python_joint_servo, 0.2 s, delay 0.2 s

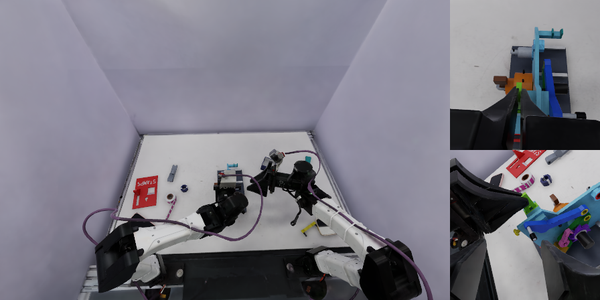R joints 16 71 41 15 -55 21, 271 -77 241, 31 94 -13, 78 -33 -53, 60. L joints -64 87 55 -2 -59 -29, 292 31 195, 96 0 -28, 0 -100 -2, 5. Camera -55 41 878, 62 -2 -79, -4 -100 0
right.servo_j([0.272, 1.236, 0.719, 0.268, -0.959, 0.363])
right.gripper.move(0.060)
left.servo_j([-1.114, 1.515, 0.962, -0.031, -1.030, -0.502])
left.gripper.move(0.005)

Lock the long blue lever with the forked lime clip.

left.servo_j([-1.114, 1.520, 0.941, -0.004, -1.029, -0.508])
left.gripper.move(0.000)
